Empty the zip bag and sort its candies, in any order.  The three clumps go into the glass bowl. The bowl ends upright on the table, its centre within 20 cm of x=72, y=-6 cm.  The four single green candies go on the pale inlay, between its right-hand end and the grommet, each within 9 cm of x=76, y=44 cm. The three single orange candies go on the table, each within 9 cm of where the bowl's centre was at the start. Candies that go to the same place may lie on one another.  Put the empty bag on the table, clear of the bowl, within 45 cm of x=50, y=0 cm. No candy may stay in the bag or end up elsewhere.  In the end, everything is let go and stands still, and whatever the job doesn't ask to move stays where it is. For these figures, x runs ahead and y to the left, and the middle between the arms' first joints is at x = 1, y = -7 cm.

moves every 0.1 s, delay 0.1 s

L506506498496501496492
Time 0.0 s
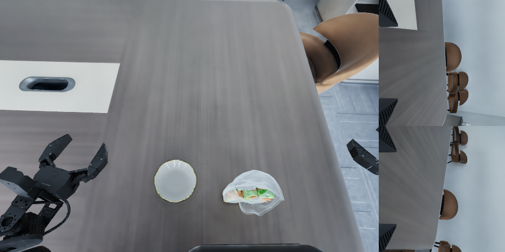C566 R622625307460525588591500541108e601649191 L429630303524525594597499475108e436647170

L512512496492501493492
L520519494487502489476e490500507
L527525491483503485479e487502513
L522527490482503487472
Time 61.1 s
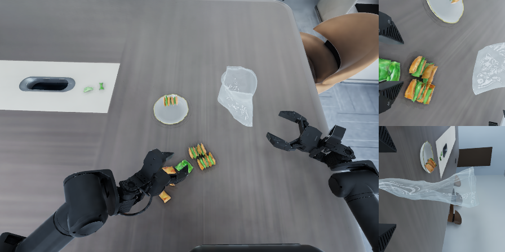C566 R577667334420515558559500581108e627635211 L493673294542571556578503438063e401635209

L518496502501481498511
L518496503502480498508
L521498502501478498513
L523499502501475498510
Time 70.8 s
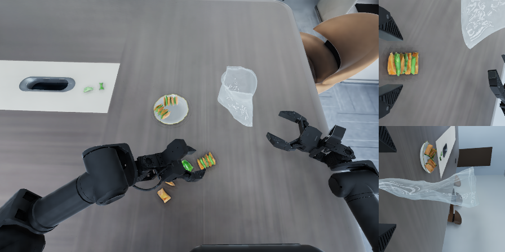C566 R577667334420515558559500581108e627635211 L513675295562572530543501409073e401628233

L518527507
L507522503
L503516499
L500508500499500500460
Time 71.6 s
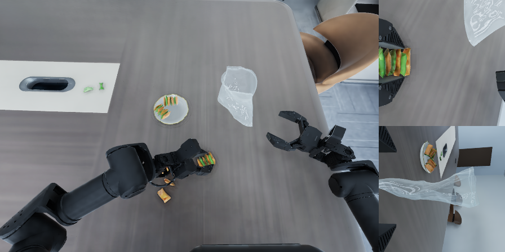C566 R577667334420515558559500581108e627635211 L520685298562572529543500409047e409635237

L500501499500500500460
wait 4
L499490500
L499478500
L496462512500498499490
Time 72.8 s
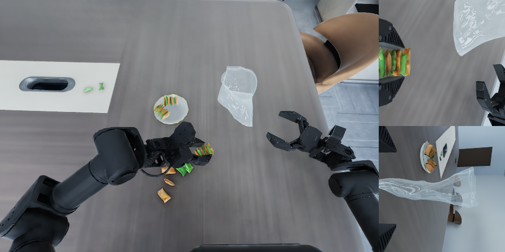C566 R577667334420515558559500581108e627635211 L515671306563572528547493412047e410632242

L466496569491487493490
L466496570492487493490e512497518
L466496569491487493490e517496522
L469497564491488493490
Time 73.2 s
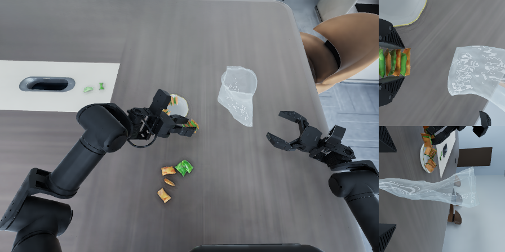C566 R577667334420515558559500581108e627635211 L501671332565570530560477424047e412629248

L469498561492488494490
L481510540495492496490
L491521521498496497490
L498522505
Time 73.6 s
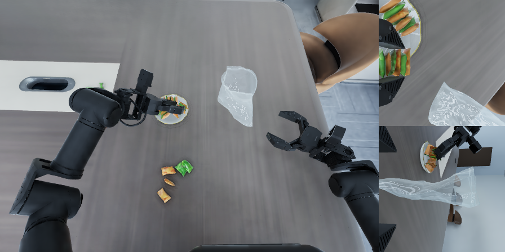C566 R577667334420515558559500581108e627635211 L491673352566568532567466434047e418626256

L500515501
L502505501499500500514
L502501500499500500512
L501498501500500500510
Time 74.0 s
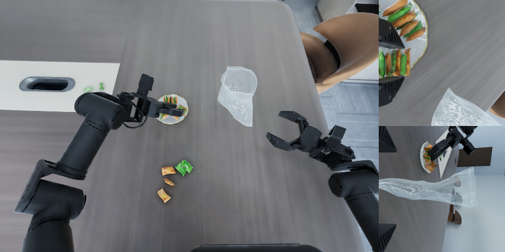C566 R577667334420515558559500581108e627635211 L491679352566568531568464436051e419627256

L501498501
L501498501
L501497501
L501498501
L501498501
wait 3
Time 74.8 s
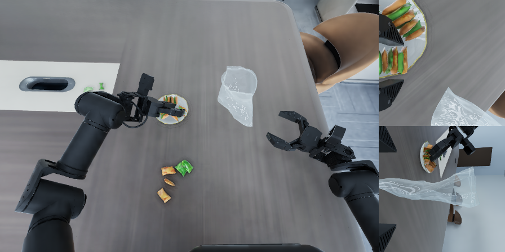C566 R577667334420515558559500581108e627635211 L491678352566568531568464435057e419627257

hold
L495491502
L490481503
L483471502
L480466498502500500500
L486478479504501502500
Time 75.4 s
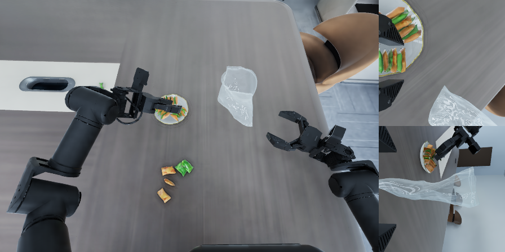C566 R577667334420515558559500581108e627635211 L487670352566568531567464435058e416625256

L493493460506502504500
L500507440506504506500
L501510432507505507500
L502510429507505506506e475511444
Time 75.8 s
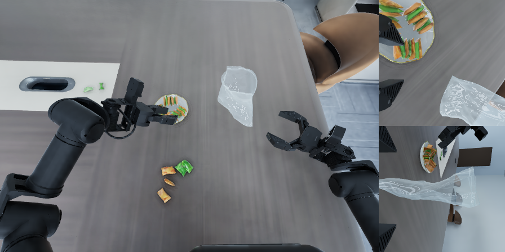C566 R577667334420515558559500581108e627635211 L484667336563569536568475431058e405626242

L502510428507505506506e476506442
L502510428507504506506
L502509429507504506500
L502510434506504506500
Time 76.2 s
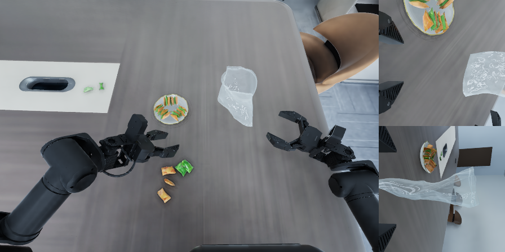C566 R577667334420515558559500581108e627635211 L485670308558570541565489425063e395626220

L502509439505504505500
L502508453503503504500
L502507464502503503500e493486477
L500503482e498495487
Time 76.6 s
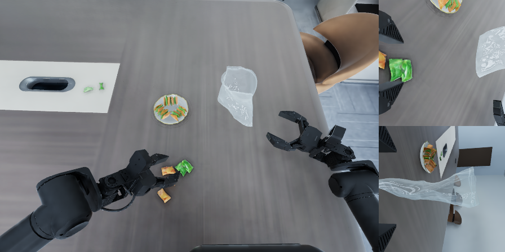C566 R577667334420515558559500581108e627635211 L486672288555571544563500422064e388616205

L501502492
hold
hold
L500502498
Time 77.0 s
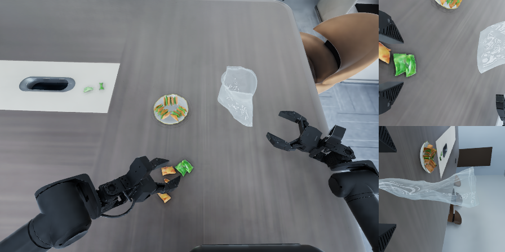C566 R577667334420515558559500581108e627635211 L487672285555571544562501421064e388615202

L499502498
L500501499
hold
hold
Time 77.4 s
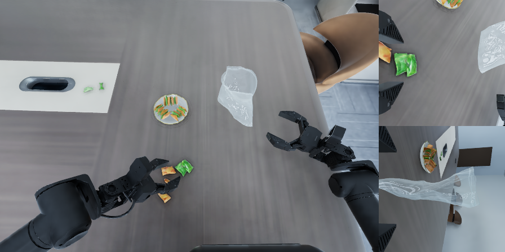C566 R577667334420515558559500581108e627635211 L487673285555571544562500421064e388615202

hold
hold
L508505505
L517509511
L528515519
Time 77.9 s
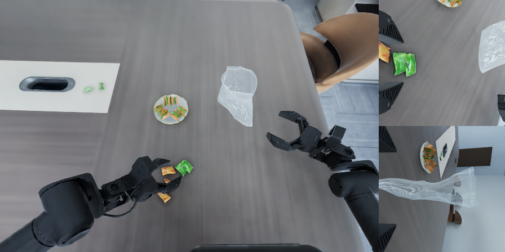C566 R577667334420515558559500581108e627635211 L489674286555571543562500421064e390619205

L535520524
L528522518
L517523511
L507520504
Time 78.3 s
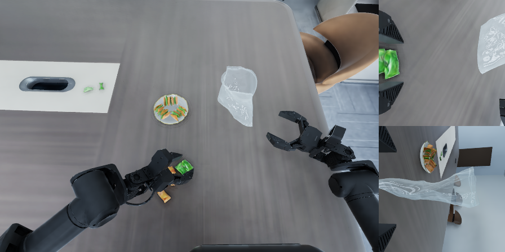C566 R577667334420515558559500581108e627635211 L499683294555571544562501421064e399633213

L504514501
L501506501500500500460
L501502501500500500460
L500500501500500500460
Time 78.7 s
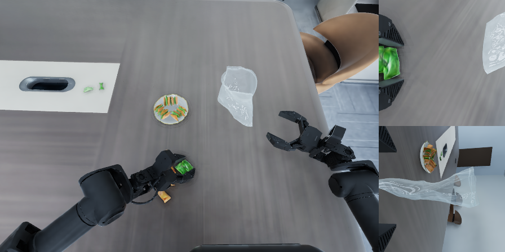C566 R577667334420515558559500581108e627635211 L500687294555571544562500421051e401635213

L500500501500500500460
L500500501500500500460
L500500501500500500460
hold
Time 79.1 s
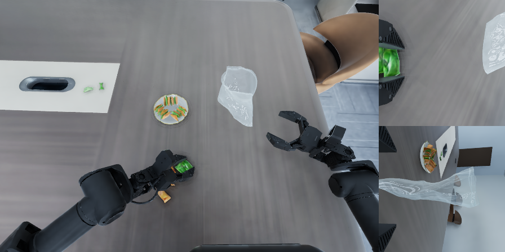C566 R577667334420515558559500581108e627635211 L501687295555571544562500421046e401635214

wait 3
L499488500
L499477500
L490467513502496500490
L480465521503493499490
L463476535504489499490
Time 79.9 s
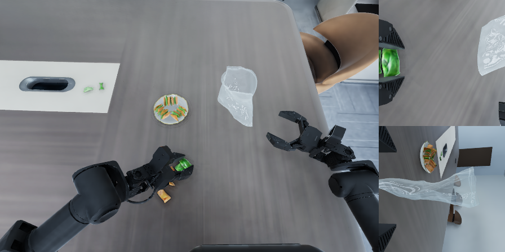C566 R577667334420515558559500581108e627635211 L498679296554571545564499423046e400634214

L449492544504485500490
L442501548503483500490
L442501547503483499490
L442501547504483499490e504506492
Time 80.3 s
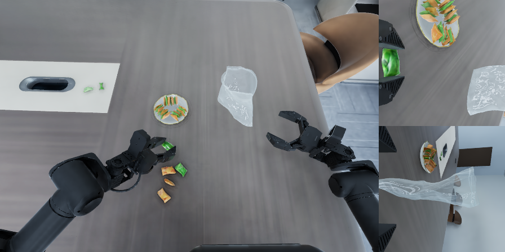C566 R577667334420515558559500581108e627635211 L479675313545568558578502438046e398631211

L442501547504483499490e508510496
L443501546503483498490
L442500548503483499490
L442498549504483499490
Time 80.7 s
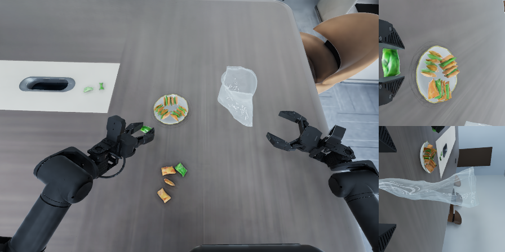C566 R577667334420515558559500581108e627635211 L455676331531564570591503458046e400634211

L442497549504483499490
L442498548504482499490
L443498548504483499490
L444499547503483498490
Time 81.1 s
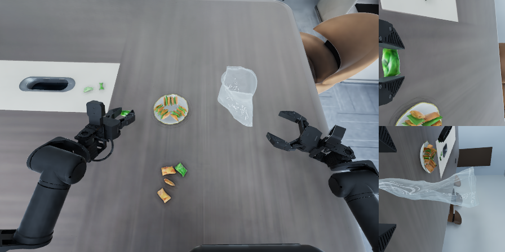C566 R577667334420515558559500581108e627635211 L432675351513560579598504481046e404637218

L443499547503483499490e519507532
L444499547504483499490e520505535
L446498547504483498490
L447500544503484498490
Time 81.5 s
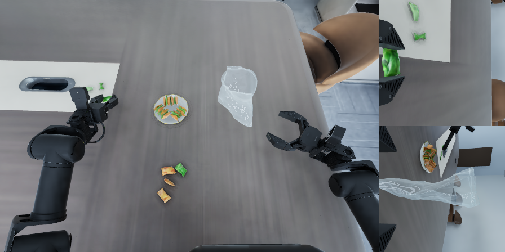C566 R577667334420515558559500581108e627635211 L408676369494556583600503506045e411639230

L451501542503486498490
L468512527502491499490
L485523513501495499490
L496524503
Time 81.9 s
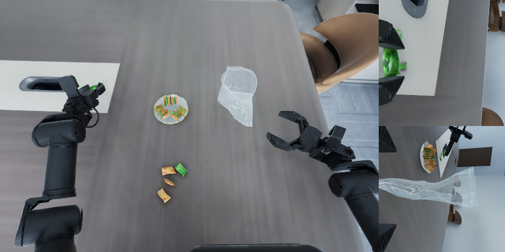C566 R577667334420515558559500581108e627635211 L392678383481552583598500522045e416636244

L498517500
L498505501500500501514
L500502500500500500514
L500499501500500500512
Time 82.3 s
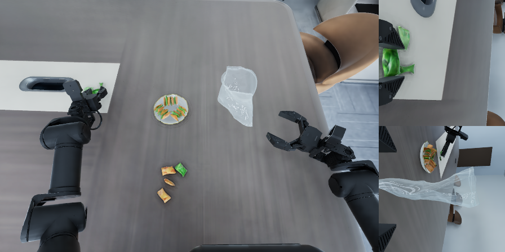C566 R577667334420515558559500581108e627635211 L391684383480553582597500523049e418637246

L500499500500500500506
hold
hold
hold
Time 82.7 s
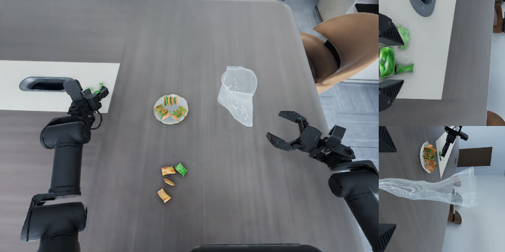C566 R577667334420515558559500581108e627635211 L391684383481553582597500523058e418637245

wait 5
L500490497
L501480494
L508473485500503500500
L516472476500505500500
L529483463499509501500
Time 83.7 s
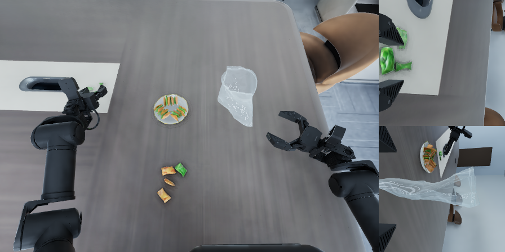C566 R577667334420515558559500581108e627635211 L394676378483554582598500521058e415638240

L540494455498513502500
L544502449497514502500
L545501448497515501500
L545500447497515501500
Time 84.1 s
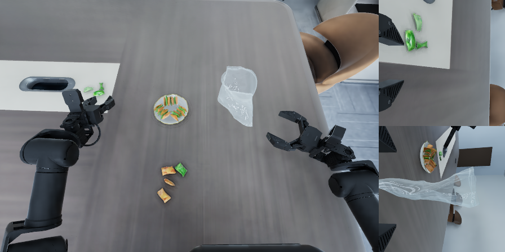C566 R577667334420515558559500581108e627635211 L410673361496556583600502503058e408640223

L544500447497515502500e491499460
L546501447497515502500e494498462
L545500447497514501500
L545500447496514501505
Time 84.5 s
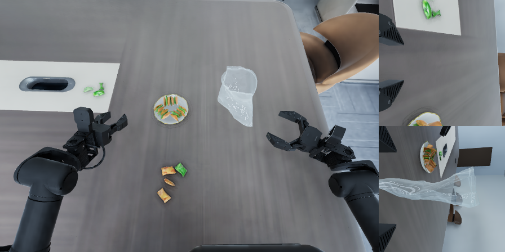C566 R577667334420515558559500581108e627635211 L429673340513560579598503482058e404638207

L544500447496514501505
L545500447497515501505
L545501447497515501500
L545500447497515501500
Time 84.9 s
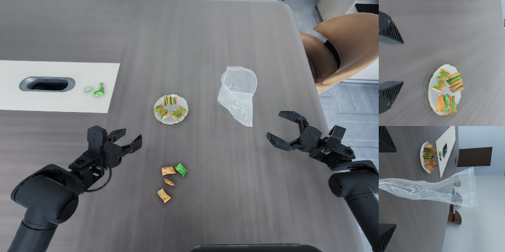C566 R577667334420515558559500581108e627635211 L448673319528564572592503462063e401634194

L545500447497515501500
L545500447497514501500
L546500447497514501500
L544500449497514501500
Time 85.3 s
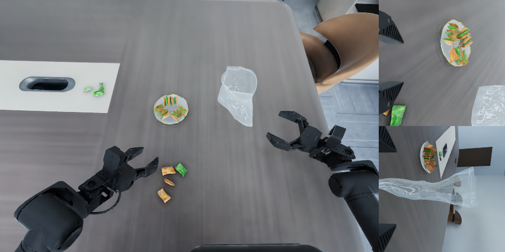C566 R577667334420515558559500581108e627635211 L466673298540567562583502444064e398628186

L542500450496514501500
L531500462497511500500
L522500475498507500500
L511501487499503500500
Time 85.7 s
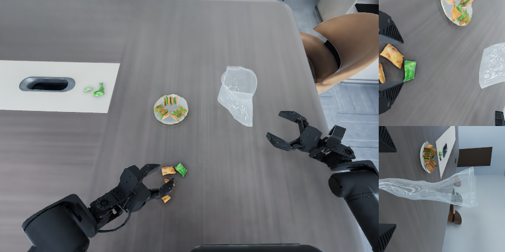C566 R577667334420515558559500581108e627635211 L481673281549570552572501431064e396624184

L505500496
hold
hold
hold
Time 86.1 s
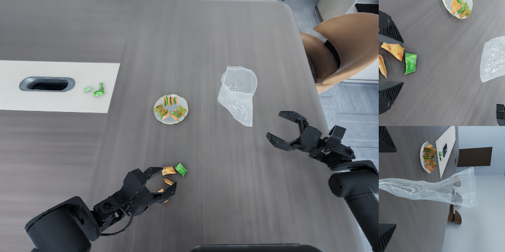C566 R577667334420515558559500581108e627635211 L483673279550570551571500430064e396624185

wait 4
L507504507
L515509515500502500500
L524516523500503500500
L528521528500503500500
L523523521
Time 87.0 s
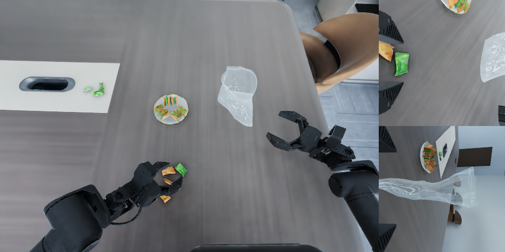C566 R577667334420515558559500581108e627635211 L489678286551570550569500428064e398630194

L515524513
L509520504
L505514501
L502506500499500500460
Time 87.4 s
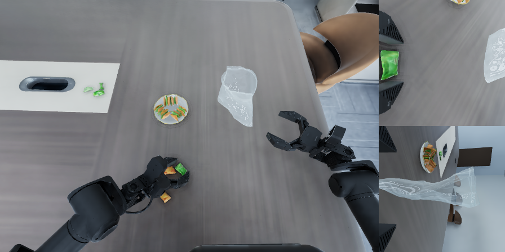C566 R577667334420515558559500581108e627635211 L494686291552570549568501427064e401636201

L501502500499500500460
L501499500500500500460
L501500500500500500460
L501500499500500500460
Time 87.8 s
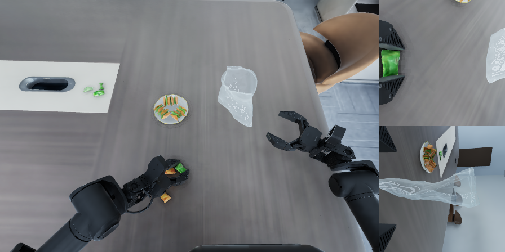C566 R577667334420515558559500581108e627635211 L494688291552571549568500427044e402636202

L501500500500500500460
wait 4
L500489500
L499479500
L491468510502497499490
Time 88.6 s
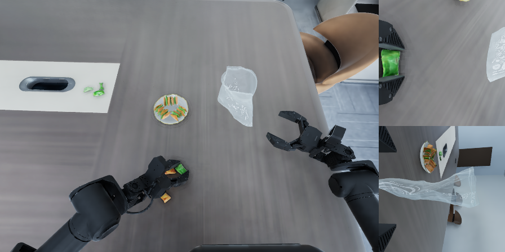C566 R577667334420515558559500581108e627635211 L495686290552571547568500427044e402636202

L482464517502495499490
L466477530503491500490
L453489542505487500490
L445499543503486499490
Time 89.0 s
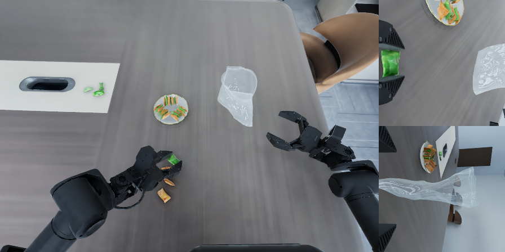C566 R577667334420515558559500581108e627635211 L486675299548569554575501433044e402636202

L443501543503486499490
L442502544503485500490
L443501543502485499490
L444499545503485499490
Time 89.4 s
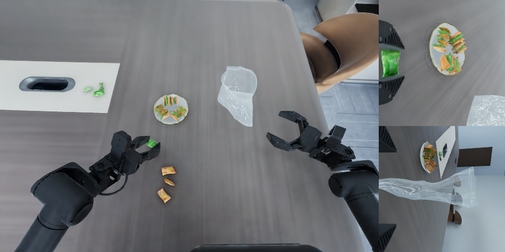C566 R577667334420515558559500581108e627635211 L463675315536566566586503450044e401635200

L443498546504485499490e508510511
L444499544503486499490e509510514
L444499544503486499490
L444498545504485499490
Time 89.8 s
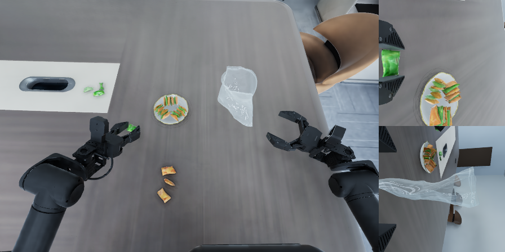C566 R577667334420515558559500581108e627635211 L440675333523563574595503468044e404638205

L445499544503485498490
L446500544503486498490
L444498545503486499490
L445499543503486499490
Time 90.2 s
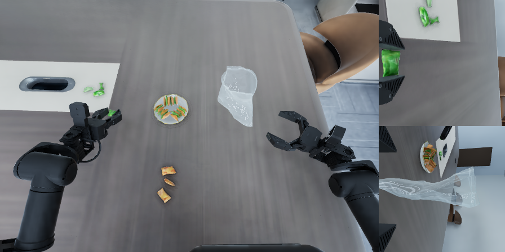C566 R577667334420515558559500581108e627635211 L418675350508559580599503488044e406640215

L445499544503486499490
L446500543503485498490
L446499543503485498490
L451501540503487499490
